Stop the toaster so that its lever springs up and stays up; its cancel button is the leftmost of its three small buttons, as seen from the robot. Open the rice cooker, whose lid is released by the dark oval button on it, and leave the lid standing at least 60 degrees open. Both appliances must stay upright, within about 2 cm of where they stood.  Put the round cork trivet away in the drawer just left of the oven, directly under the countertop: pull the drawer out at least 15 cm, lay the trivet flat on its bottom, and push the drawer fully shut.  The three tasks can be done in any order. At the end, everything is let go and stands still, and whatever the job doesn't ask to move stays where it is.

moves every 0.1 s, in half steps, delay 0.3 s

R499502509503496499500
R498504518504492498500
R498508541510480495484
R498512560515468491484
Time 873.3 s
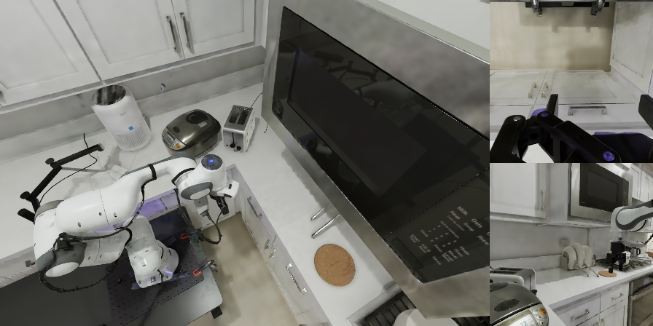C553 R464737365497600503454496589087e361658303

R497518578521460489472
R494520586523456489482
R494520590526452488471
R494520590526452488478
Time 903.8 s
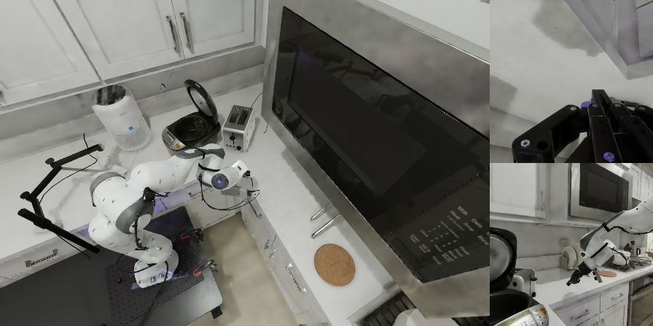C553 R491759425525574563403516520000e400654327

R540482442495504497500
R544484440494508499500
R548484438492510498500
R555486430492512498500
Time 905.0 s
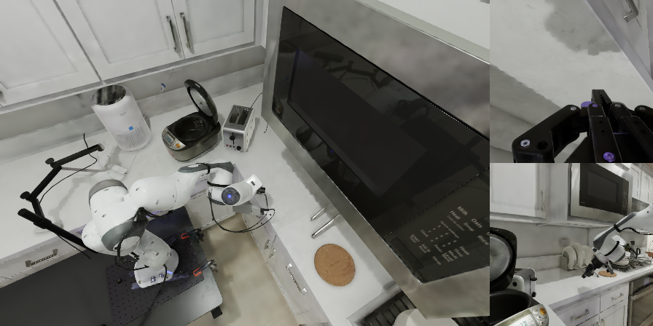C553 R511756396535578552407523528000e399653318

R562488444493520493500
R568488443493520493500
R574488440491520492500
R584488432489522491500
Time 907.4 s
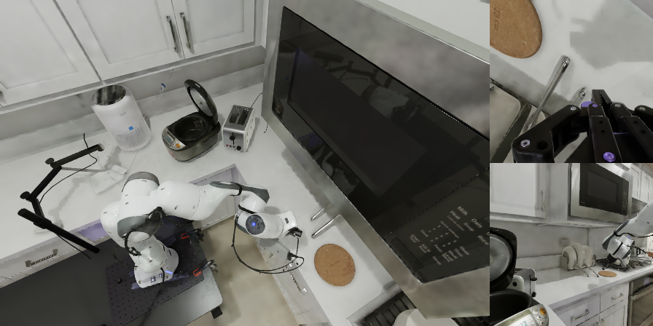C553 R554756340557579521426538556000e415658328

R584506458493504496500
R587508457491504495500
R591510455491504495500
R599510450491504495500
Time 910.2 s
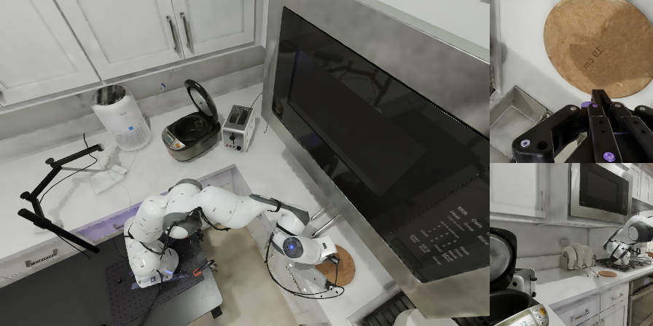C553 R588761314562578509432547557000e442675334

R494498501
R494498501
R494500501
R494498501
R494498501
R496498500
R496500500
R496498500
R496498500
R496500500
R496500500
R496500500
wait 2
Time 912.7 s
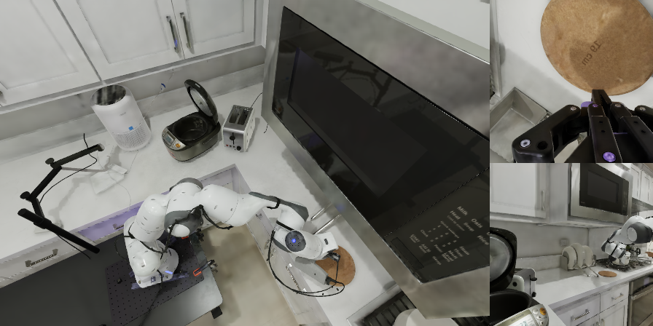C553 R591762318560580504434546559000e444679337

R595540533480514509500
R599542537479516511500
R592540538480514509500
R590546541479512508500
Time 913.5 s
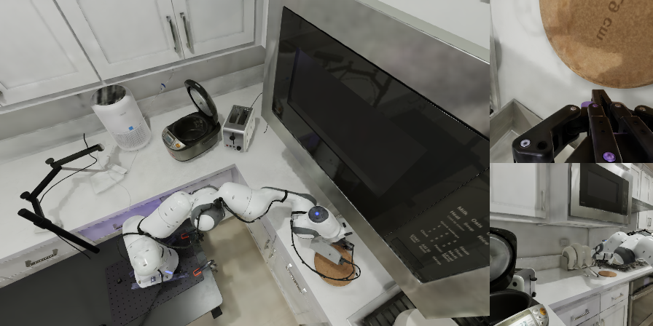C553 R610770327552584486439548563000e459704344

R523558519492500502500
R514548520493498503500
R509538520493498503500
R503528518493498503500
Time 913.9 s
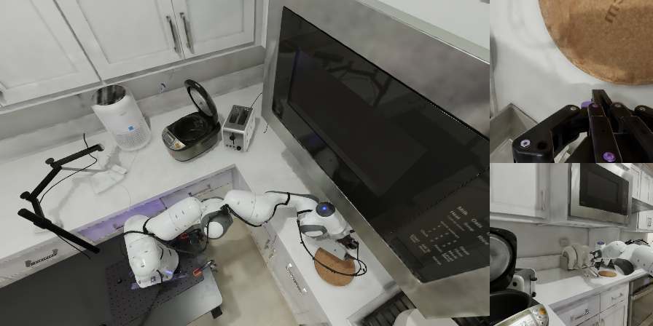C553 R616777327551584482440550563000e464716341

R501522514493498503500
R493518507495498504500
R487518502495498504500
R474518489495498504500
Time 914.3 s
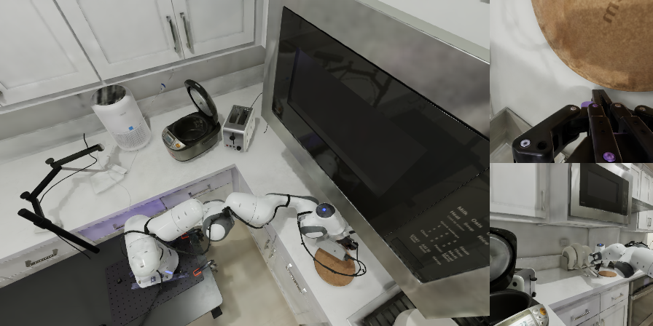C553 R617779328551584481440550563000e465718341

R461516479493498503500
R447514472495496504500
R433514471497496505500
R427512469499496506500
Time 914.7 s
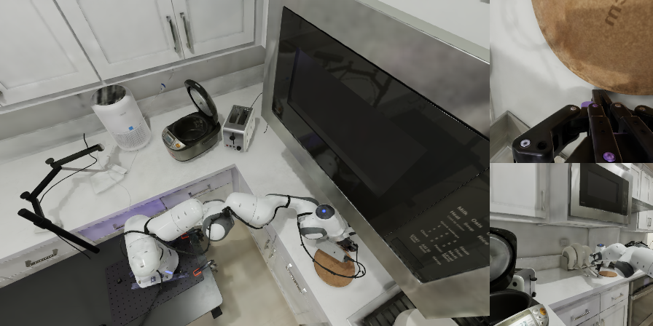C553 R615780323551583480442551563000e463715342

R423512469499496506500
R422512471501494506500
R422512473501494506500
R422512473504494505500
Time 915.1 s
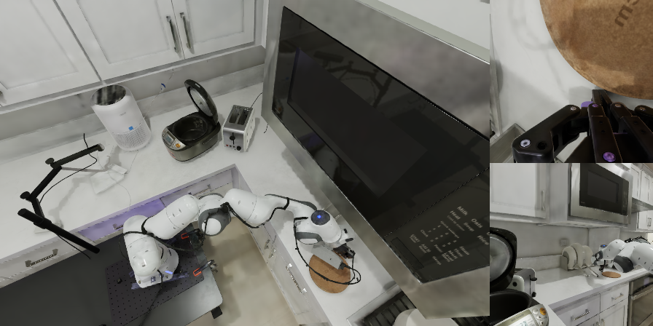C553 R609780316551583477442553562000e461709344

R425510473504494505500
R427508474502494504500
R431508474502494504500
R442508483503496502500
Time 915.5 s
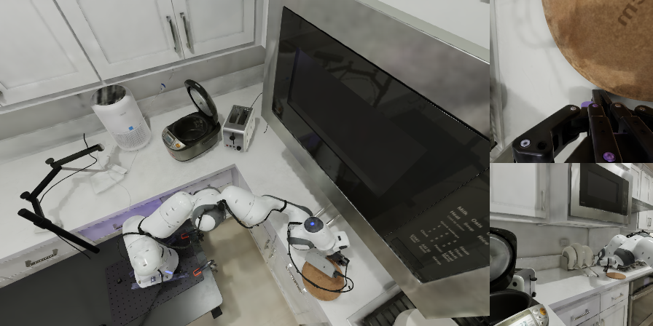C553 R601780309550583477441552562000e457700345

R451508491503496502500
R465508500
R474508505
R483492508
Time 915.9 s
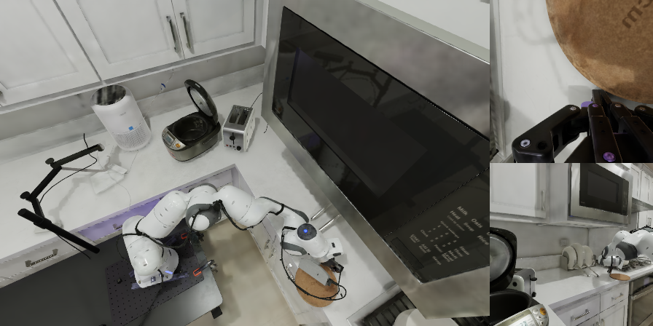C553 R594780303550584478441552562000e454694344

R488478512
R487454510506500501500
R480432509508504502500
R458440500517512506514
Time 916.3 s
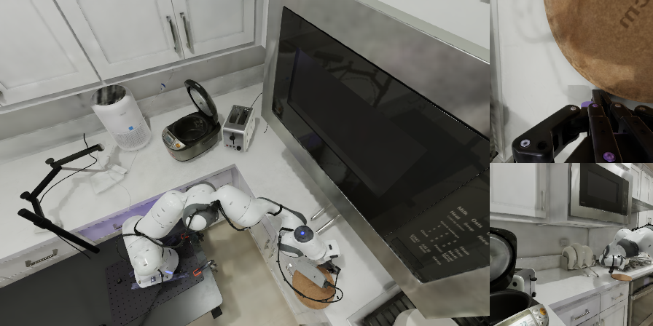C553 R591780302550584478441551562000e452690343

R438454495527522510500
R420478489534530509505
R411492488539534510495
R407500490541536509500
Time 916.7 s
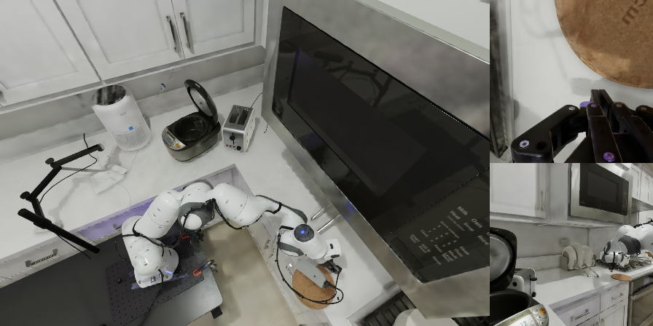C553 R589771301549585481444547568012e449685342

R406502492541536509500
R408498493543536510507
R408496493544536508507
R411494492544536508509
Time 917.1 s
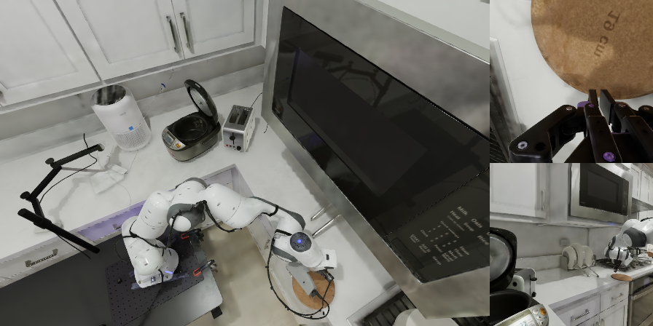C553 R577771297543589488456532584007e443678338

R411492492544538508500
R412492491544538506506
R415490490544538506500
R416490488545538507505
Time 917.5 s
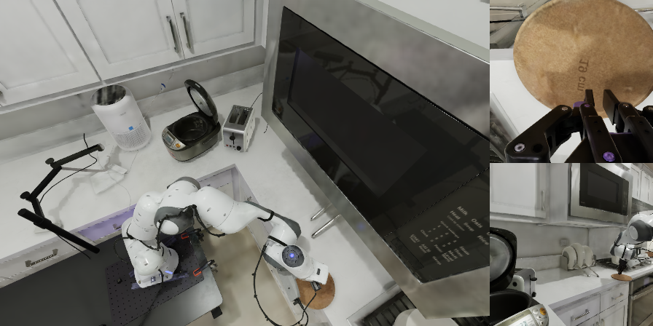C553 R564772294538593498472513595018e437671334

R417490486545538507500
R418488485546538505506
R421486484545538504500
R421486484545538504506
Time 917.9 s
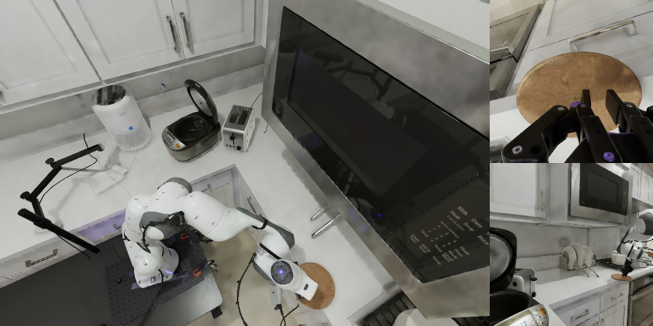C553 R551773290535593509491493599023e430665328

R422484485545538504500
R427486486545538504505
R431490486545540504500
R453510492545540504500
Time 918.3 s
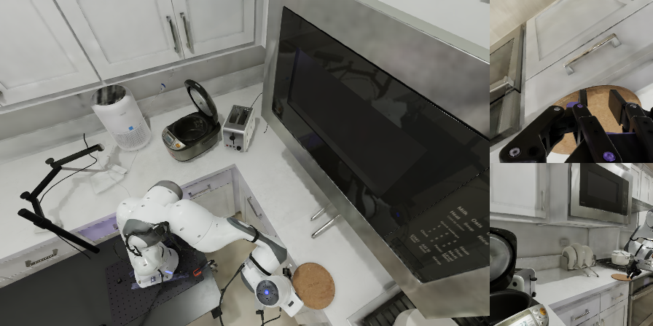C553 R537774286535591522513472595030e422660321

R475528499545540504500
R502552504542538505500
R525570506537536504500
R535568500526528504500
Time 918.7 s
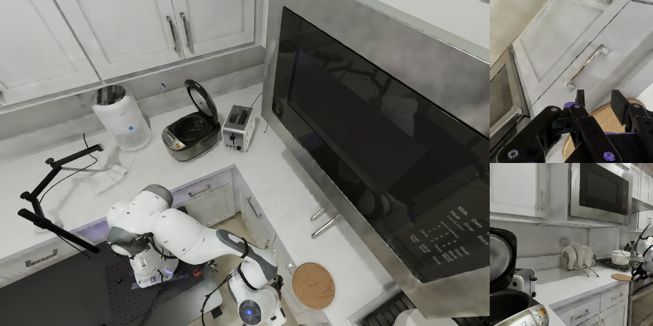C553 R528777286539585535532452582033e419659317

R543580496523524505500
R550582495523526505500
R551568489520522503500
R554574489522522502500
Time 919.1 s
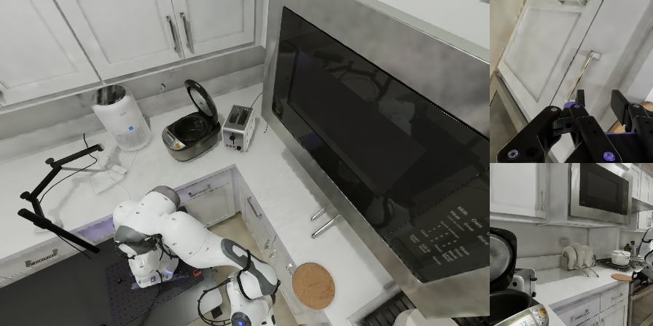C553 R528786289542581541544442568033e425662318

R557572488522524502500
R555568487522522502500
R551564486521520501500
R550554488518518502500
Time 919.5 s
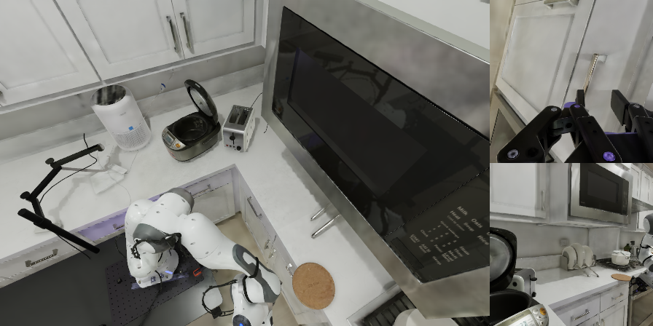C553 R531796291545577546554436555033e434668320

R548544487516518501500
R545536488514516499500
R543528487513514498500
R539524486510512499500
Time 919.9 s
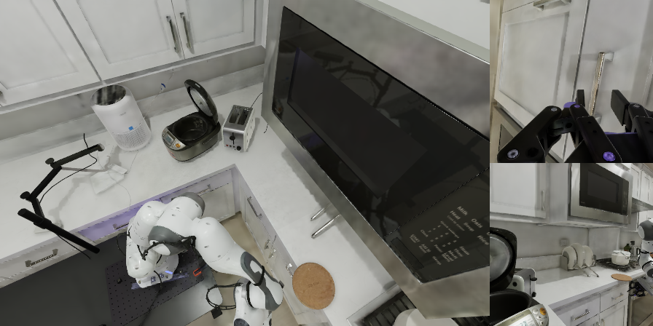C553 R534805292548573548559433544033e441673319

R537520485510510499500
R537520485508510498500
R536520487508510498500
R534520486508508498500
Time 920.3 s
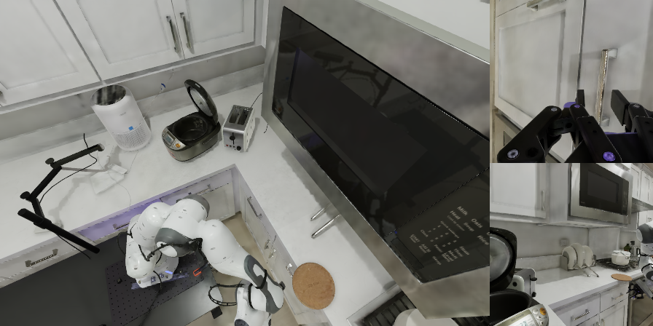C553 R535809293549572549562431538033e445676319

R533516485508506498500
R531510484506506499500
R529506483504504498500
R528504485
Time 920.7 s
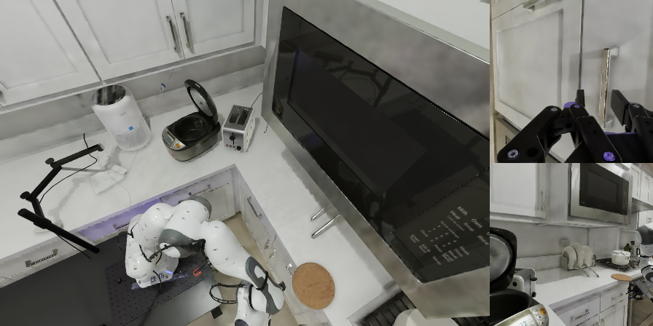C553 R536811293550571550563431534033e446678319

R530502486
R528502485
R523504486
R516506489
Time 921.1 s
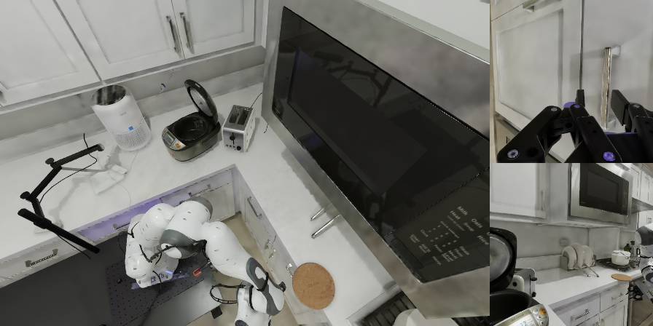C553 R537811293551570550563430533033e447679319

R509506494
R502502497
hold
R497496501
